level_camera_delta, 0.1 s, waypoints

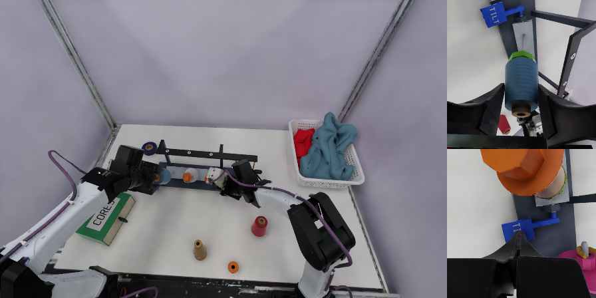R 16 803 445, -58 69 42, 29 -31 91, 0. L -232 672 422, 3 79 61, 23 -60 77, 52. Camera 849, 0 77 63, 100 0 0

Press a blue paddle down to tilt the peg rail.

R502501498497501499500 L501512506505499501460
